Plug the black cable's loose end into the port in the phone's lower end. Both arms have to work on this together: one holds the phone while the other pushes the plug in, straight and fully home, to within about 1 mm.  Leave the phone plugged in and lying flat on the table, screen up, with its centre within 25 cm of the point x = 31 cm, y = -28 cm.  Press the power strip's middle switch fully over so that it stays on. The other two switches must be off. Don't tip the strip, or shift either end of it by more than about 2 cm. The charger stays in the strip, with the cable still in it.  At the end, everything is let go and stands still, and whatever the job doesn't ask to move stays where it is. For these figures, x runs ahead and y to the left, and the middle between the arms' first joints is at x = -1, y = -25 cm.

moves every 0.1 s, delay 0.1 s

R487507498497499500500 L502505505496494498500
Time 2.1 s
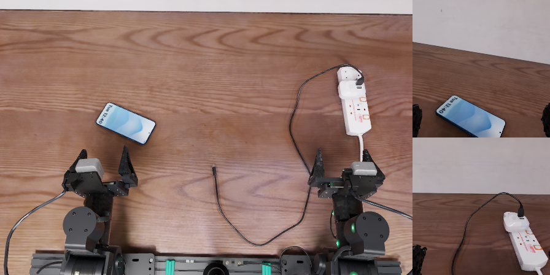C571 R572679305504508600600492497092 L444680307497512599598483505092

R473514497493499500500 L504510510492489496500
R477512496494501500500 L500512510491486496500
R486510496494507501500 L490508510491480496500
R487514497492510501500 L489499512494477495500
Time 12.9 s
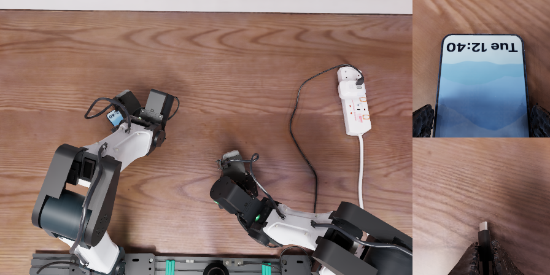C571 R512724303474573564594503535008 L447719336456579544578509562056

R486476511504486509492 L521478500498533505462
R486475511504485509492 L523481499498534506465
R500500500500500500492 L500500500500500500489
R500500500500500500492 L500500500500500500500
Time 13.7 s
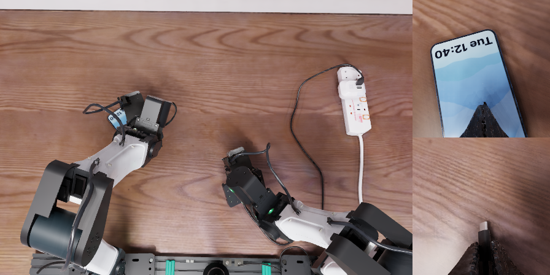C571 R514725303467576556590507544008 L450718335464579550589513543000

R496479506503497503492 L501490505504497498540
R496474510503492505492 L500489506505494497540
R493470514504488508492 L499488507506492497540
R489467518504482511492 L498488508506492497540
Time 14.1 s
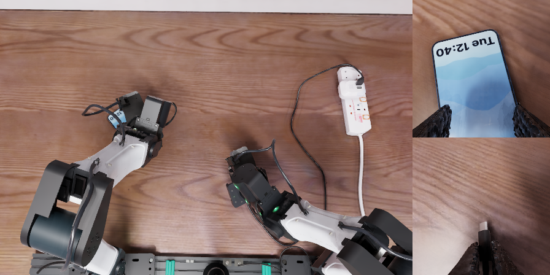C571 R517724302466578552589508546008 L449718335464579549587510548058

R487467517504477513492 L499487510507491496523
R484466518505473514492 L499487510506491496508
R481463520506471515492 L498487511506491496500
R479459523508469516492 L498486511507491497500
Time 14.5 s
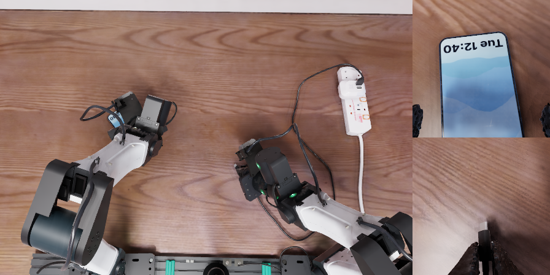C571 R521721304450578539578520559008 L449718335462579548582505557091

R480459524509469517492 L497486511507491497500
R480466520510476513492 L497487510505493498500
R481467519510477512492 L498488510504496499500
R484468519509479511492 L499489509504498500500
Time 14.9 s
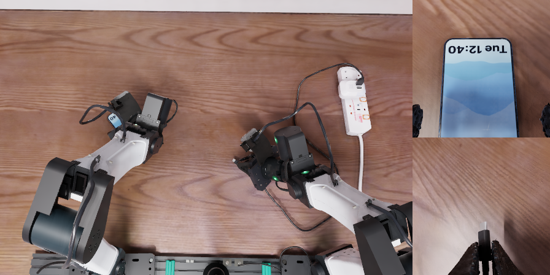C571 R520717306435572524561531573008 L448717335460579547577500564091

R488469524510481511492 L499489509503500500500
R487471523512485510492 L499489508
R488472522512486509492 L500489508
R490473521511486509492 L500490507
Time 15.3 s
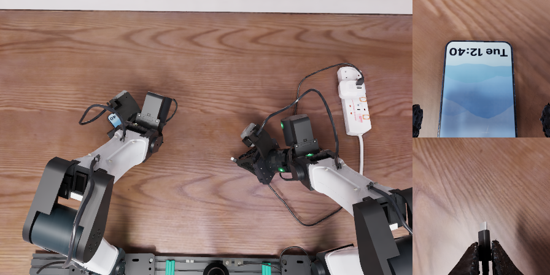C571 R520715307428568514549535580008 L448717336460578547576499565091

R492473524511485509492 L500492505
R492474525511485509492 L500494503
R491476524513489507492 L500496502
R491479522514492506492 L500496501
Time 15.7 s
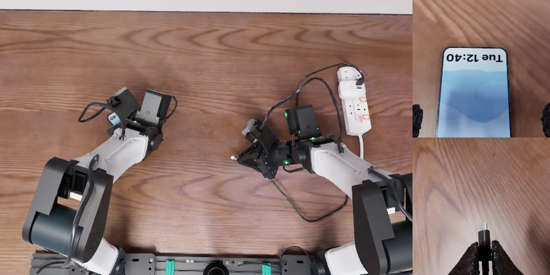C571 R520713308423564504538540583008 L448715337460578548577499564091

R492481519512495504492 L500497501
R493483519510497503492 L500497501
R493484520510498503492 L500497501
R493484520509498503492 L501497501
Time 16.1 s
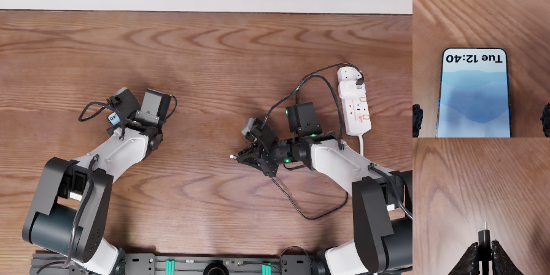C571 R520711309422562503533538586008 L448715337460578548577500564091

R494487516508499502492 L501497500
R496492509505499501492 L500499500
R498497503 L500500500
R498498502
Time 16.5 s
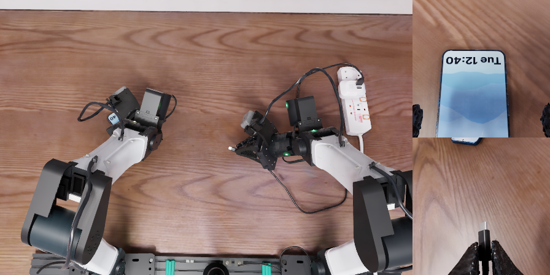C571 R518708313420560506532533589008 L448714337460578549577499564091

R498499501
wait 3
L499510498499499500500
L498517497499498500500
L497521496498497500500
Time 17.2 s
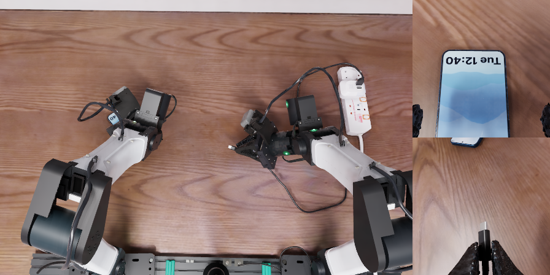C571 R518708314420560507532532589008 L448714338461577550577498564091

L496528492496497501500
L495531490495498501500
L495530489495498501500
L495526487494498501500
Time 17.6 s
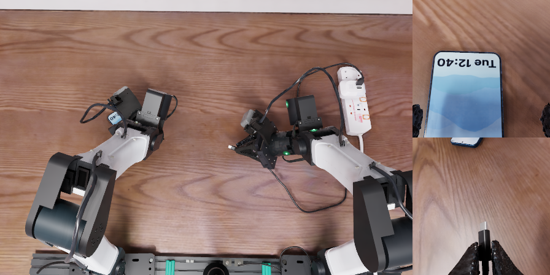C571 R518708314420560507532532589008 L448718339460576551576496565091

L496525488494498501500
L496524489495499501500
L496526489495499501500
L496524488495499501500
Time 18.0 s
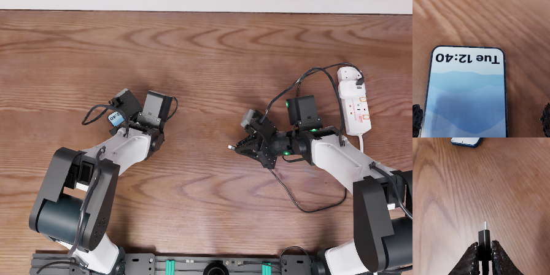C571 R518708314420560507532532589008 L448720339460577550576497565091

L495523488495499501500
L496522488495499501500
L496521488495499501500
L496520488495499501500
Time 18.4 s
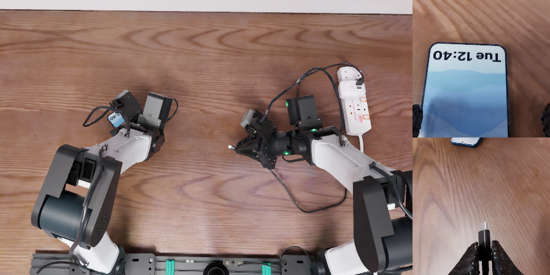C571 R518708314420560507532532589008 L448721339460577550576497565091

L496518489495499501500
L496518489495499501500
L496517489495499501500
L496517489495499501500
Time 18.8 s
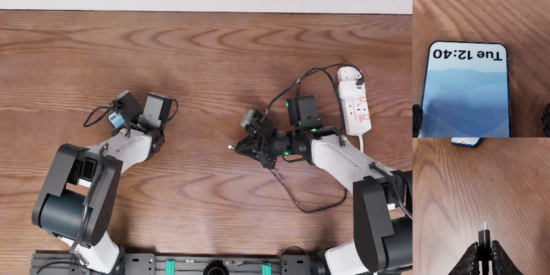C571 R518708314420560507532532589008 L448722339460577550575497566091

L497514490496499501500
L498511492497500500500
L499511492497500500500
L501511492496500499500
